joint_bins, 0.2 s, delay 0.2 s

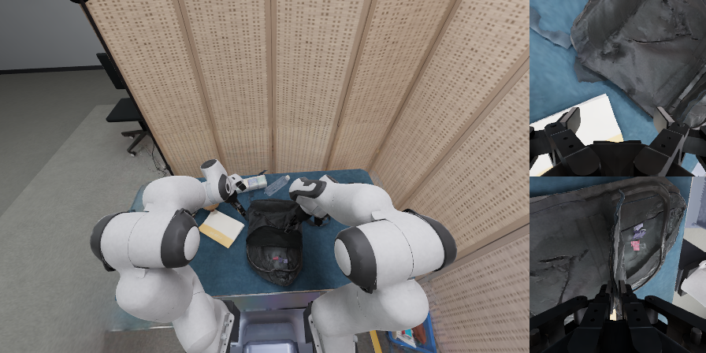R joints 18 -6 -8 -152 42 127 39, 343 -86 153, -24 51 -82, -91 17 37, 6. L joints -55 -3 48 -143 -19 137 12, 441 157 166, -8 -26 -96, -75 -62 23, 82. Camera -114 -11 1091, 64 3 -77, 1 -100 -3

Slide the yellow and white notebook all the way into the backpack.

128 128 128 128 128 128 128 0 130 139 128 129 125 136 121 246
